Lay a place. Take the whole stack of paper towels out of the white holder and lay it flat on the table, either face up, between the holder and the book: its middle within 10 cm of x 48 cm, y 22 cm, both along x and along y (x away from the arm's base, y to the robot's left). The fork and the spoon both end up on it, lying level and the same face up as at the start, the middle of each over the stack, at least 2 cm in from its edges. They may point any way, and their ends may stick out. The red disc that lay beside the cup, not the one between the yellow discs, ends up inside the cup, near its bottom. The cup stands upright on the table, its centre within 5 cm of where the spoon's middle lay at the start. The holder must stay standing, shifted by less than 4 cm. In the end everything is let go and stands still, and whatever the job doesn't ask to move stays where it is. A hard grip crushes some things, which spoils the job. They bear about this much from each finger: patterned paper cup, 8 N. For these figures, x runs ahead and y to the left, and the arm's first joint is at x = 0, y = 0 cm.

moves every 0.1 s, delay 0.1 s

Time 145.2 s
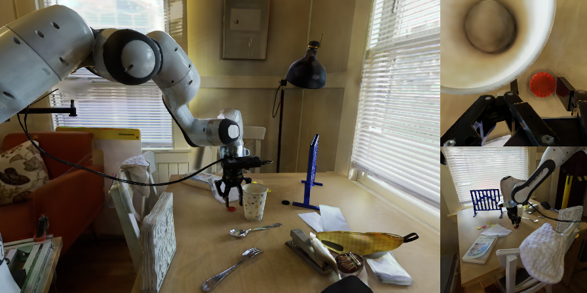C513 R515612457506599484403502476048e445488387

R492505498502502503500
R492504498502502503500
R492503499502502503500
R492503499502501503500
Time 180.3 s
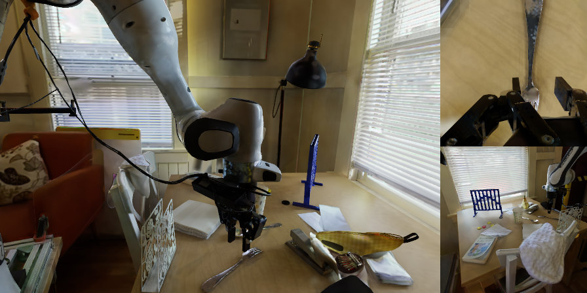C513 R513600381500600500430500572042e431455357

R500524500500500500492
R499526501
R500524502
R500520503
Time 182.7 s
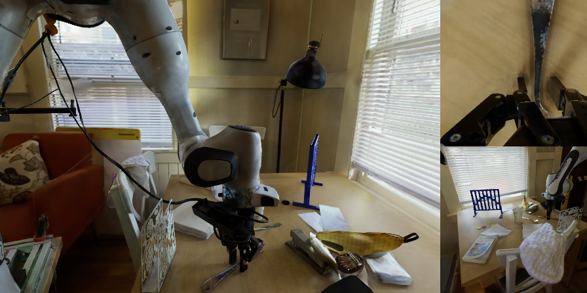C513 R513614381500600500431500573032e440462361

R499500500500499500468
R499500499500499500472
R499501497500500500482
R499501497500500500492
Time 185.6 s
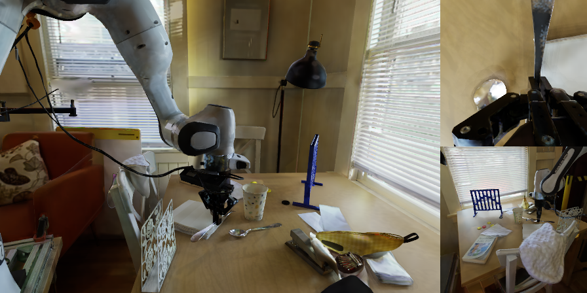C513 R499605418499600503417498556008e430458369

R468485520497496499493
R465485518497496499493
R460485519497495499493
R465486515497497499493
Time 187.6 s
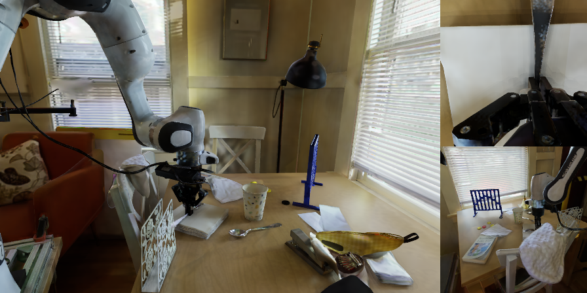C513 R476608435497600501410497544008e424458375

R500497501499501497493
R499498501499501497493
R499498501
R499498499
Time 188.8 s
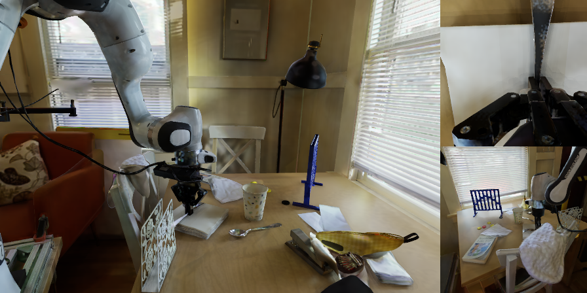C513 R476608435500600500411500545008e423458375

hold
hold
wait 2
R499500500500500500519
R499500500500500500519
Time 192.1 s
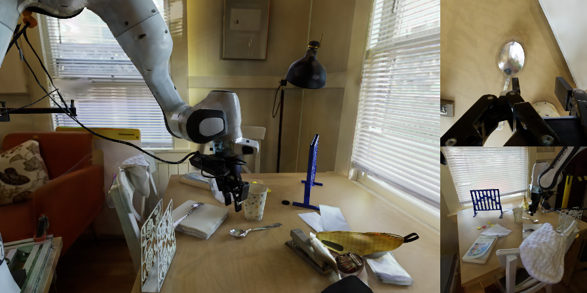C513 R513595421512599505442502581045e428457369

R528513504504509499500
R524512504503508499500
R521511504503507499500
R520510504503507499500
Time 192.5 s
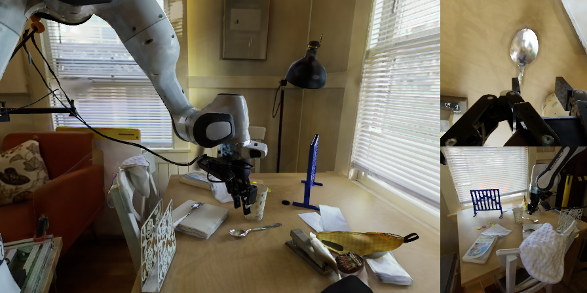C513 R519596420514599506449502586045e431460370

R519510504503506500500
R518510504503506500500
R518510504503506500500
R517510504503506500500
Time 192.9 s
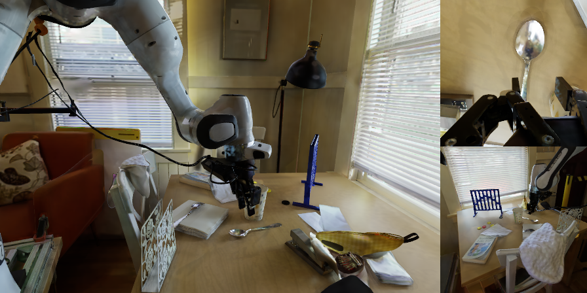C513 R523596419515599506452502588045e433461370

R514510505502505500500
R512510505502504500500
R509510506502503500500
R508509506
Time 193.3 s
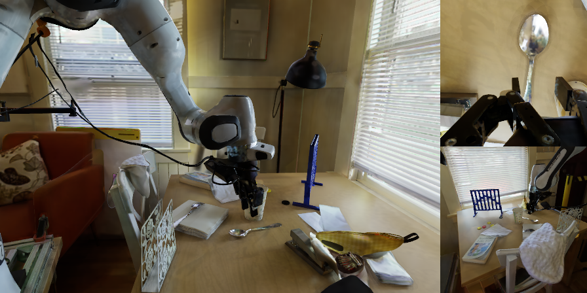C513 R525597419515599506455501589045e433462371

R508509506
R508509506
R507508505
R505507504
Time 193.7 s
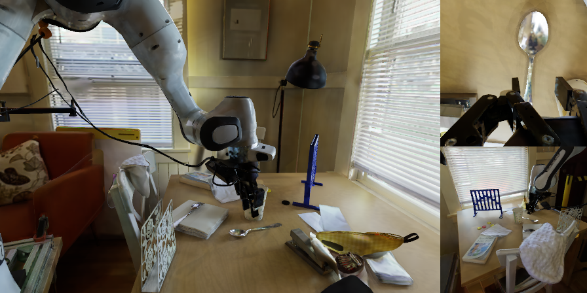C513 R526598419516599507456501590045e434463371

R503504503
hold
R500498501
R499497500
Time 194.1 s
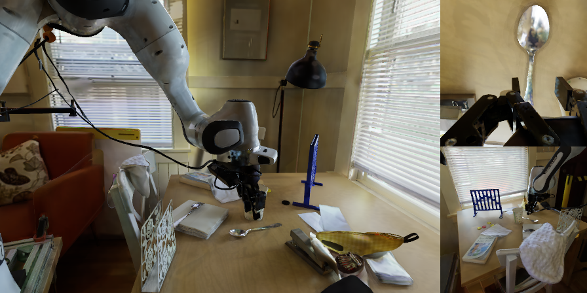C513 R527600420516598507457500590045e436464372

R498497499
R497498499
R497498499
R497498499
R497498499
R497498498
R497498498
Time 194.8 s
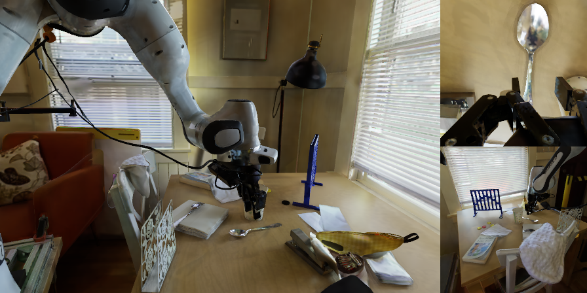C513 R527600421516598508457500590045e436464372

R497498498
R497498499
R497499499
R497499499
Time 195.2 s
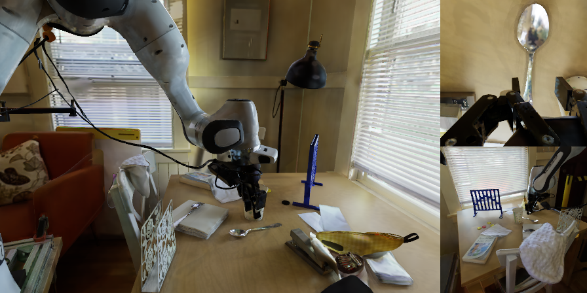C513 R527599420516598508457500590045e435464372

hold
hold
hold
hold
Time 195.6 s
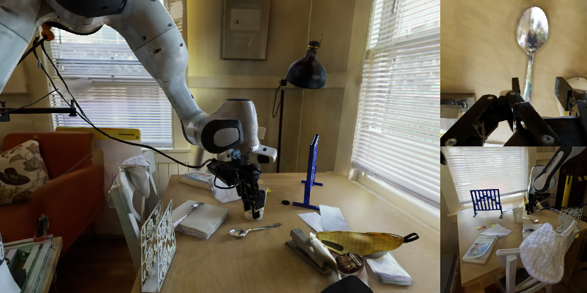C513 R526599420516598508457500590045e435464372

hold
R503513501500500500488
R504522502500500500488
R505525502500500500491
R508529503
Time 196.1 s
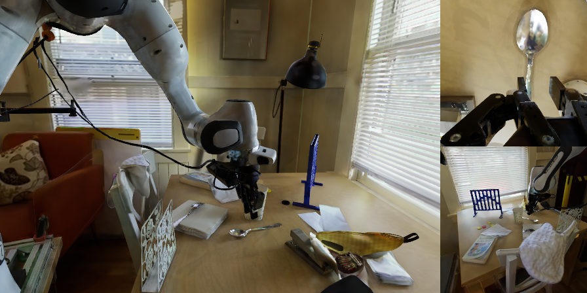C513 R526600420515599508457500590032e436464372

R511528504
R512526505
R513522506
R513519506
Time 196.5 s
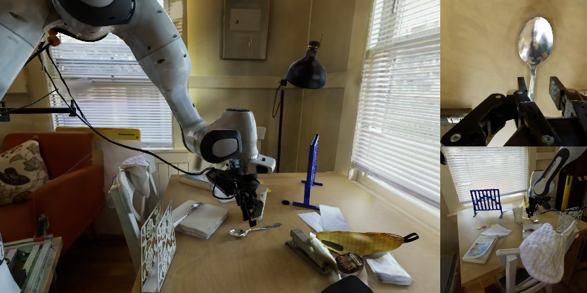C513 R525607419514599507457500590032e438467373

R513518506
R513517506
R512517506
R512515506
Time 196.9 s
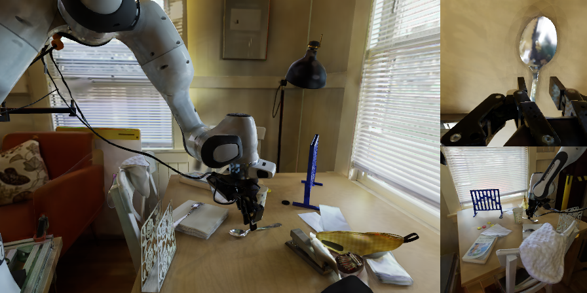C513 R526610419514599507457500590032e440469374

R511514506
R511512505
R511512505
R511510505
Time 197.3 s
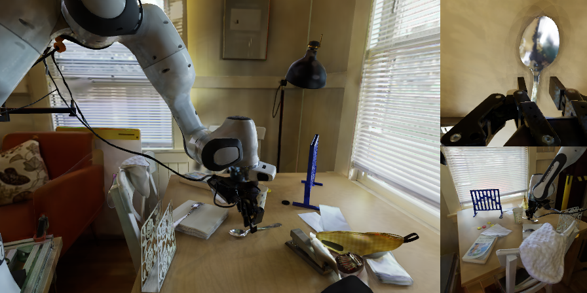C513 R526612420514599507457500590032e440470375

R510509505
R510508505
R510508505
R510508505
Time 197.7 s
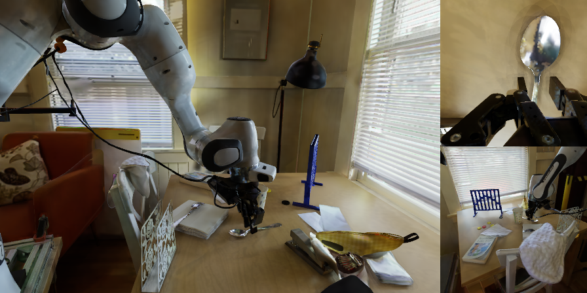C513 R526612420514599507457500590032e441471375

R509508504
R506506503
R504504502
hold
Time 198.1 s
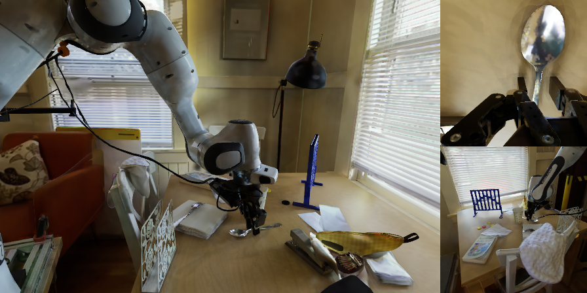C513 R528614421515599508457500590032e442473376

hold
R498499499
R498499499
R498499499
R498499499
R498499499
R498499499
R498499499
R498499499
R498499499
R498499499
R498499499
R498499499
R498499499
R498499499
R498499499
R498499499500500500468
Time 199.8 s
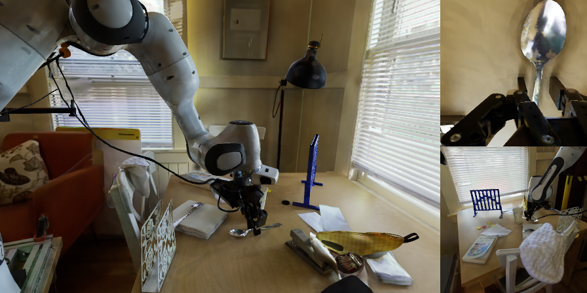C513 R529614421516598508457500590032e442474376

R498499499500500500468
R499499499500500500473
R499499500500500500483
R500499500500500500493
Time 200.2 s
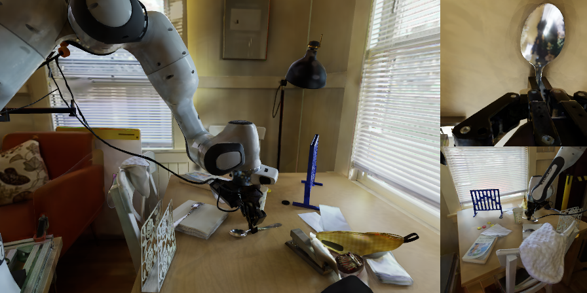C513 R528614421516598508457500590008e442473376

R501499500500500500493
R501499500500500500493
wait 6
R498487499
R495475498
R482471491500495500493
R469471484499491501493
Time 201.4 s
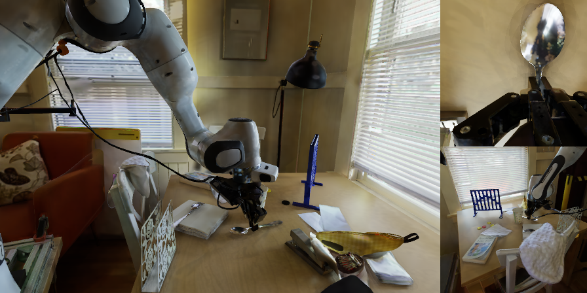C513 R529611421516598509456499590007e441471375

R463477481499490501493
R457483478499487501493
R454488476499485500493
R455490476499484499493
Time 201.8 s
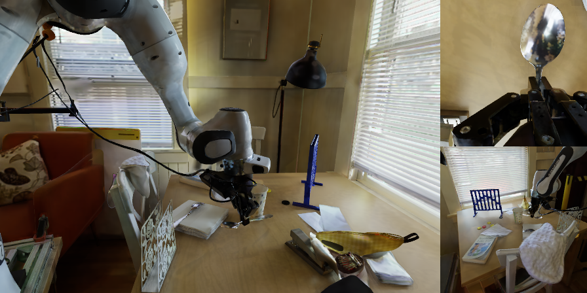C513 R519605417514599510447499585007e436463370

R453491482499482499493
R451490490500479498493
R463491495500483498493
R467491508500483497493
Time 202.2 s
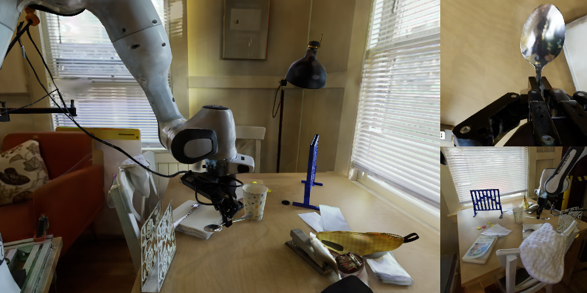C513 R506603412511599512433498574007e431457364

R471491519500481497493
R478493520500484497493
R482494528500484498493
R486495533500484498493
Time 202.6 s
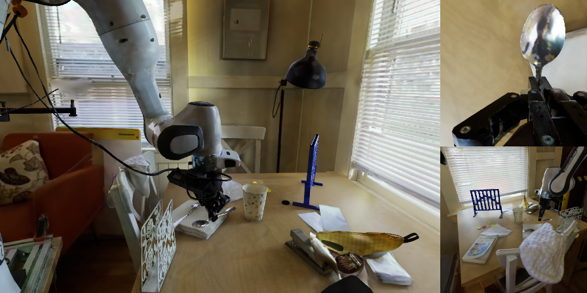C513 R496601417509599514422498562007e427454363

R488496536500485498493
R493497529499488498493
R496501527499490498493
R498505524499491499493
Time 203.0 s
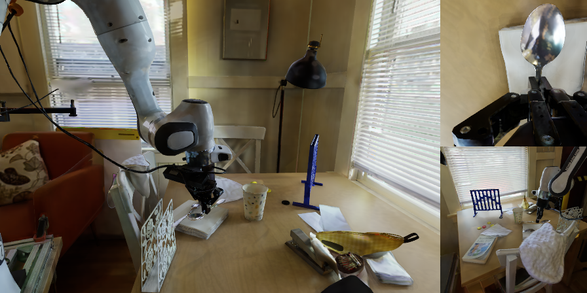C513 R490600426508598516414498551007e426454364

R499508523499492499493
R500511521498493499493
R503511516498495499493
R504513512498496500493
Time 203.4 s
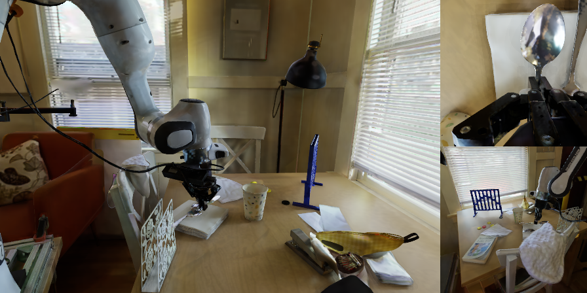C513 R488600431507598517411499545007e426454365

R506514509
R507515508
R507516508
R507517508
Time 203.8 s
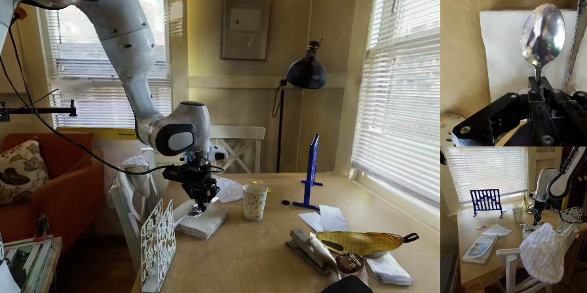C513 R487602432506598516410499543007e427455367

R507516508
R508513508
R509510508
R509508508500499497493
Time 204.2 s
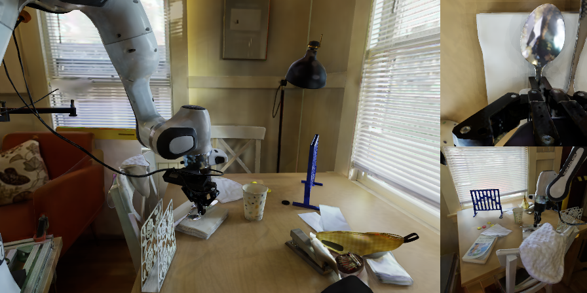C513 R487605432505599516410498543007e428457368

R509506508500499497493
R509506508500499497493
R507506506
R506505504
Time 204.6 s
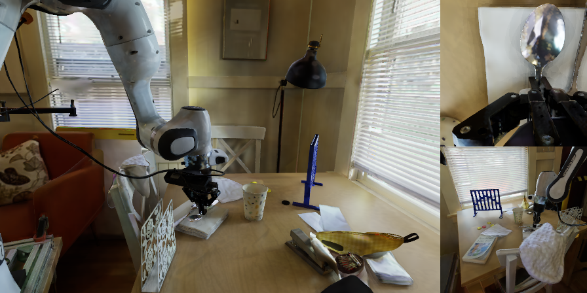C513 R488606433506599516409499541007e429458369

R503503502
R501501501
hold
R499498500
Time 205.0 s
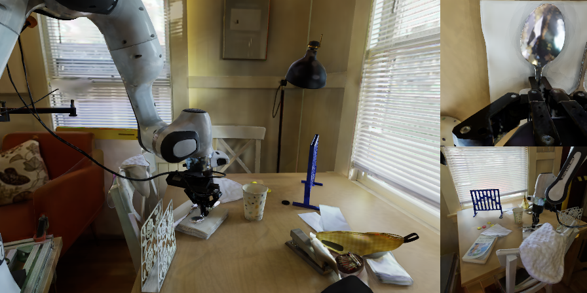C513 R489607434507598516409500542007e430459370

R499498499
R499498499
R499498499
R499498499
R499498499
R499498499
R499498499
R499498499
R499498499
R499498499
R499499499
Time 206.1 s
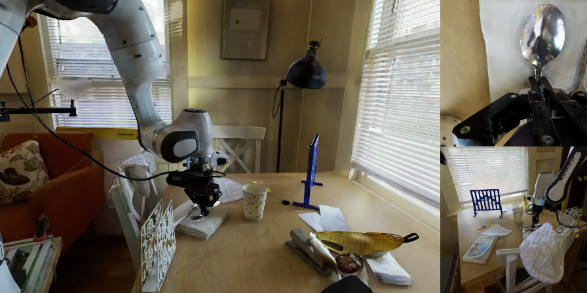C513 R489607435508598516409500542007e430459370

R499499498
R498500498
R498500498
R498500498500499501519
R499500499500500501519
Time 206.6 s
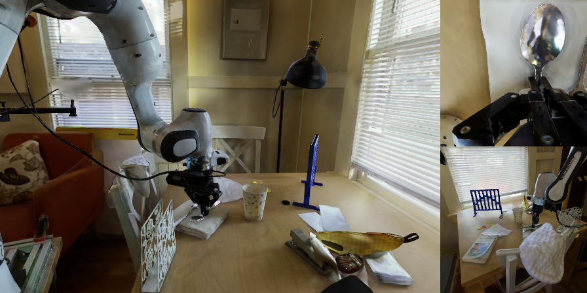C513 R489607435508598516409500542008e430459370

R499500499500500501518
R499500499500500501508
hold
hold
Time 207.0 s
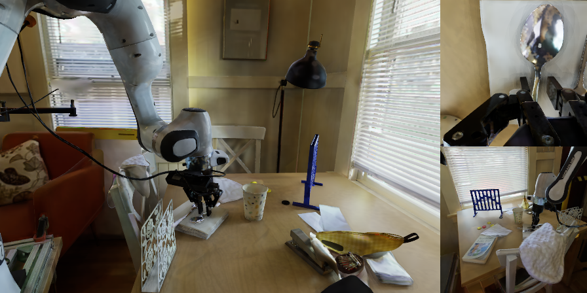C513 R489607434508598516409500542027e430459370

hold
hold
hold
hold
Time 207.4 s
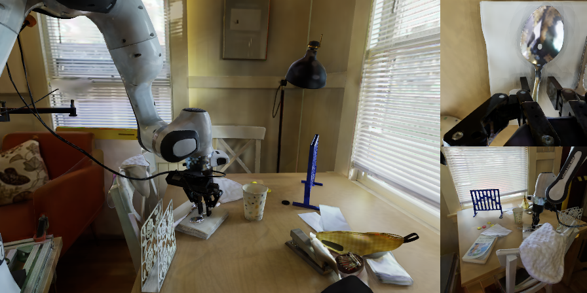C513 R489607434507598516409500542027e430459369

hold
R501486500
R502472499499501501500
R506467496498508504500
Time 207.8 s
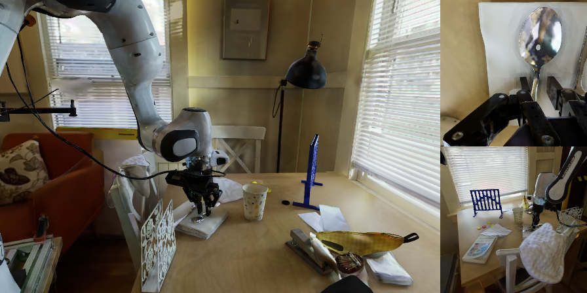C513 R489606434507599515409499542027e430458369

R510467493496514507500
R513476492495520510500
R516485491494524512500
R518493492493525512500
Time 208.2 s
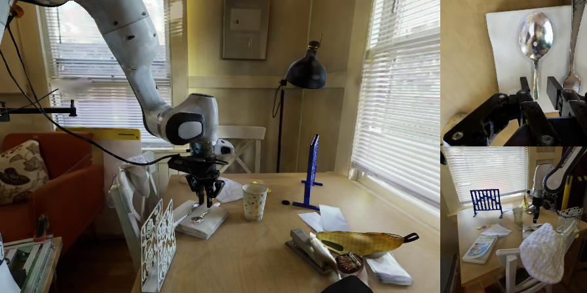C513 R490597431501599510415495552027e426454365

R519497493493526512500
R520499494493526512500
R521501496493526513500
R522503497493526513500
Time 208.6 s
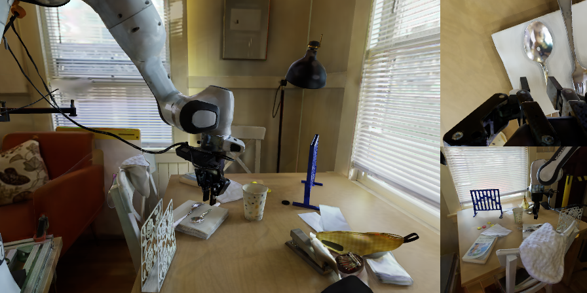C513 R493592426490599504430490571027e427454365

R523504497493526513500
R523505497493526513500
R523505497492526513500
R524505497492526513500
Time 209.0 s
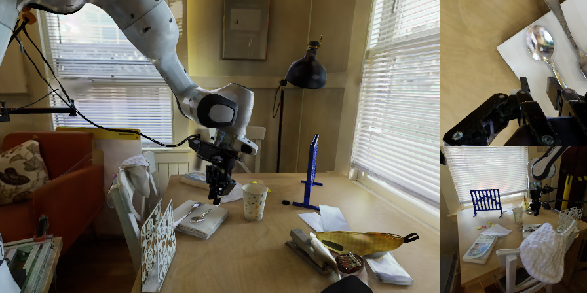C513 R497590423477597501450488586027e431457366

R524504498492526512500
R525505498493527512500
R525506498493527513500
R525507499494527513500
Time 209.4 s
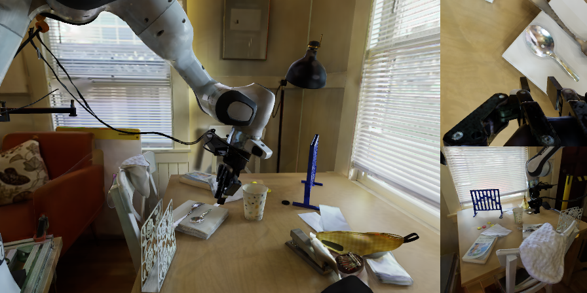C513 R501588419465594501474489596027e436462366

R526508500495527513500
R527509501496527513540
R527510502497526514540
R527511503499526514540
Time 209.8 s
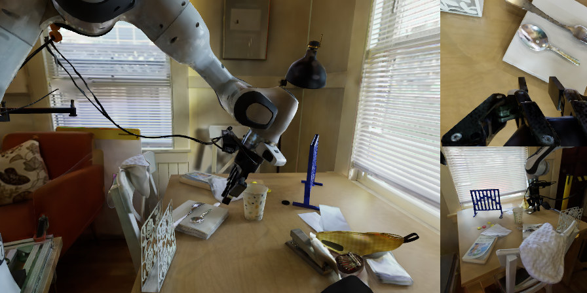C513 R505586417454588508499490600035e443467365

R528513504500526514540
R528514504501526514538
R529515505502526514529
R529515506503526514519
